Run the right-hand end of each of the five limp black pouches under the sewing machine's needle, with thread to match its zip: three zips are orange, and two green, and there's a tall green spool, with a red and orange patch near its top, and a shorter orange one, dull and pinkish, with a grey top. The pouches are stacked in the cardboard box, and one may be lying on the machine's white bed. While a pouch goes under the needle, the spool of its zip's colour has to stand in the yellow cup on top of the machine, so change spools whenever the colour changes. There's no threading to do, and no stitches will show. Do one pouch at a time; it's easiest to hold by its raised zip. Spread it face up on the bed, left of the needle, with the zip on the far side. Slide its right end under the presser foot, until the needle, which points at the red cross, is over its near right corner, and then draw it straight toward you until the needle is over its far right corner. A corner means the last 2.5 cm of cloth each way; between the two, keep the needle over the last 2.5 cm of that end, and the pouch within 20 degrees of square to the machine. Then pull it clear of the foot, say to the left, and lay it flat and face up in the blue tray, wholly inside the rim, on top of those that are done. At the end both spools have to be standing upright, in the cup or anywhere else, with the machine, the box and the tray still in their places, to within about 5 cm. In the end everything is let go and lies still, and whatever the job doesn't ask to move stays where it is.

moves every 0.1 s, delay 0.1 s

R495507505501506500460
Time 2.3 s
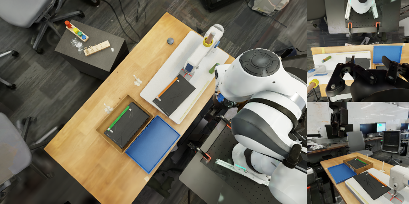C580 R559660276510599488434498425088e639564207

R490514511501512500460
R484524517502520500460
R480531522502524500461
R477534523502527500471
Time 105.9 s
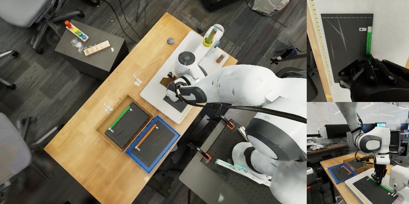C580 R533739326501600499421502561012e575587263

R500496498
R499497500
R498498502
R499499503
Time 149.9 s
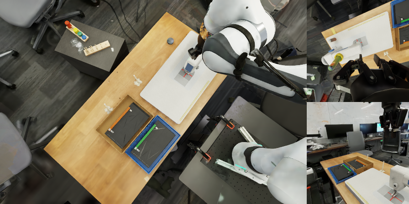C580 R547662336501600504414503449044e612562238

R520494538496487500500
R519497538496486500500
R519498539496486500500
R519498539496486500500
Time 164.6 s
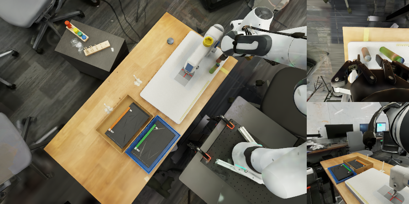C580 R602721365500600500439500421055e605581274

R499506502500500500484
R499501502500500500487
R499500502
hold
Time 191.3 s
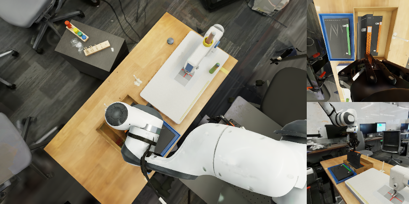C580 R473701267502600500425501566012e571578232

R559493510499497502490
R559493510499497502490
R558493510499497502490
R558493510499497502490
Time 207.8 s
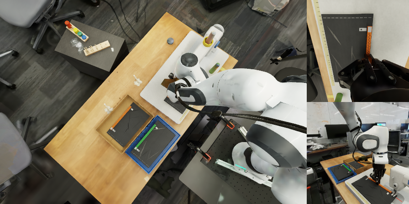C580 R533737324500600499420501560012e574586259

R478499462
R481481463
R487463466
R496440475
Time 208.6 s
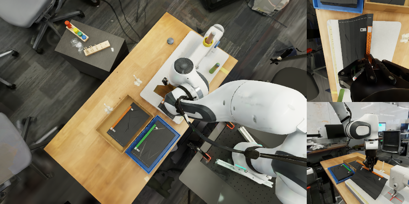C580 R523719312498600500419498559012e581575247

R512443472499502497490
R509445464499502497490
R504456454499503497490
R502468449499503498490
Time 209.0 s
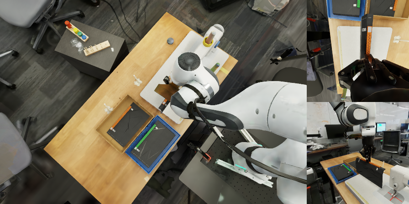C580 R524702307498600499419499559012e593567241

R502482447500504497490
R501491447500504497490
R500496447500504497490
R499498448500503498490
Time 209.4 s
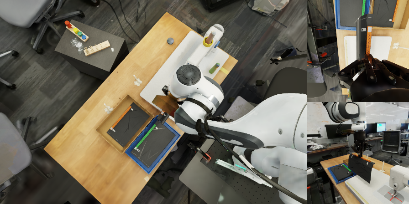C580 R521697292498600499420499560012e601564236

R498498450500503498490
R496497451501504498490
R495497453502504499490
R495497453502504499490
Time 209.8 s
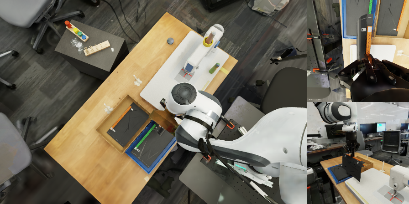C580 R520698279500600498421501561012e603563233

R494497453502504500490
R494497454502504500490
R494497454502504500490
R493498454502504500490
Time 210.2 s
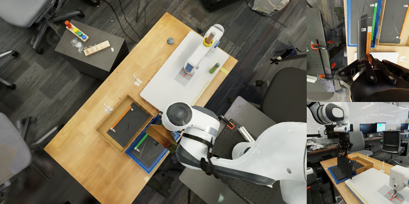C580 R516699263500600498422502562012e604562230

R493498454502503500490
R493498454502503500490
R492498455502504500490
R492498455502504500490
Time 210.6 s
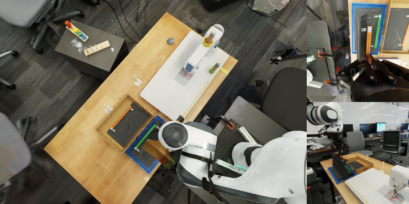C580 R513699248501600498422502563012e604562227

R491502456502504501490
R490505456502504501490
R489517465502504500490
R487529473502503500490
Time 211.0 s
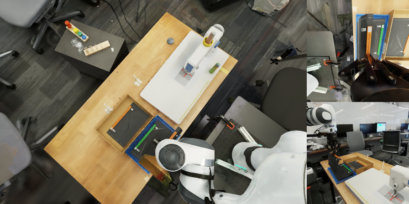C580 R511699236500600498423501564012e604562225

R485540489502503499490
R482546502501503499490
R477546513501503499490
R471543519501503499490
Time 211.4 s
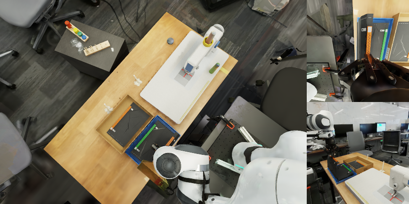C580 R508709230500600499423501564012e594565224

R467540524
R464538527
R463538528
R464538528
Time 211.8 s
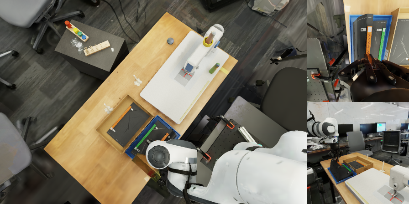C580 R501719236500600499424500565012e582570226

R472529521
R475527519
R477524517
R478522516
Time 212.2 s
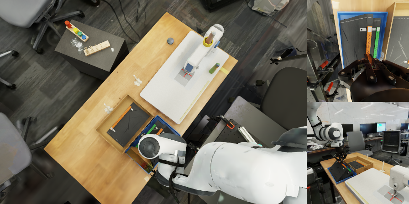C580 R495727241500600499425501566012e572576229

R482518514
R484517513
R486515512
R488514511
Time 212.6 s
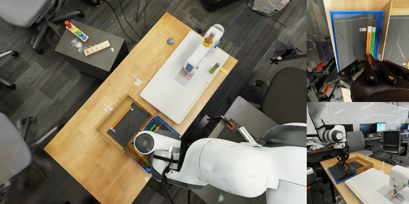C580 R490731245500600499425501566012e567581231

R489513510
R491513509
R491514508
R492514507
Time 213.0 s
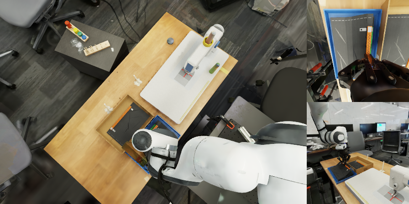C580 R488734246500600499425501566012e565583231

R493513506
R494510506
R495507505
R496505505
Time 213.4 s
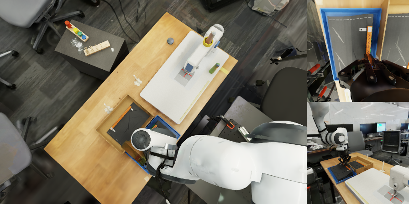C580 R487736247500600499425501566012e563585232

R497504504
R497505504
R498504504
R499504503
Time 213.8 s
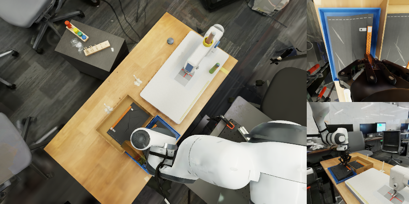C580 R486737248500600499425501566012e562586232

R499502501
hold
R500499498
R501499498
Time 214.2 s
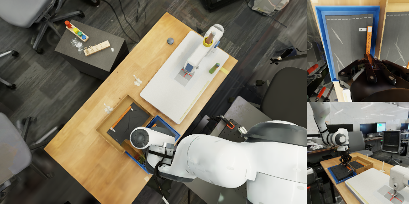C580 R486738249500600500425501566012e562586232

R501499499
hold
hold
hold
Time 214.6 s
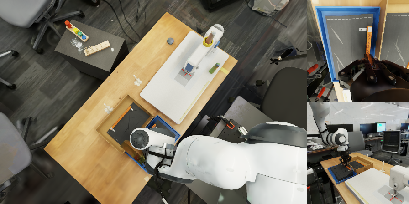C580 R486738248500600500424501566012e561586232

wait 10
R502498499500500500514
R502497499500500500510
R501486500500500500510
R500475500
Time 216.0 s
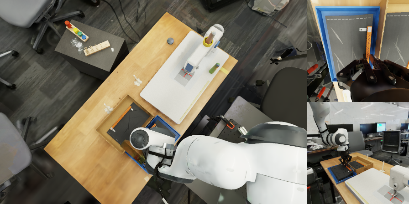C580 R486737248500600500425500566021e562586232

R491468507500500500514
R483464514501500500514
R473474521501499500510
R466486526
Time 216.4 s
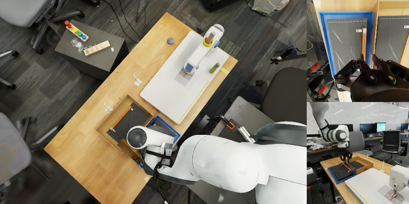C580 R484731250500600500425500566034e564583231

R462497529
R459505532501498500500
R456511533
R454514533
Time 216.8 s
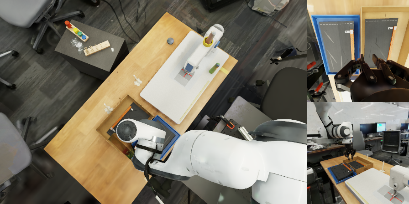C580 R473724258499600501425499566035e563585233

R453514533500497500500
R452513533
R452515532
R453517532500498500500
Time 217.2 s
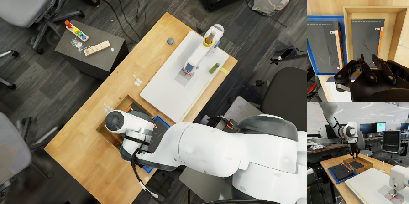C580 R462725266499600501424498566035e557593237

R458528527
R464537523
R474536516
R482538510
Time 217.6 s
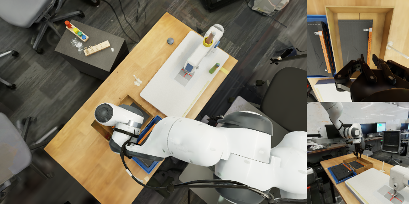C580 R452729274498600502424497565035e551603240

R488535506
R492531504
R493528504
R494524504
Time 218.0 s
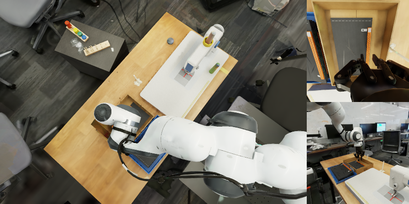C580 R450737275499600502424498565035e548610241

R494522504
R494520504
R494520504
R494520504
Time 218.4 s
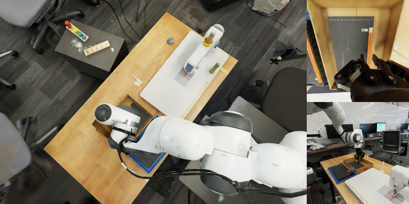C580 R450740275500600502424499565035e547613241

R494520504
R494517505
R494514505
R494512505
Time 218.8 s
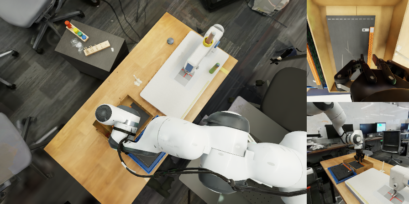C580 R450743275501600502424499565035e546615241

R494511504
R495510504
R495511504
R495510503
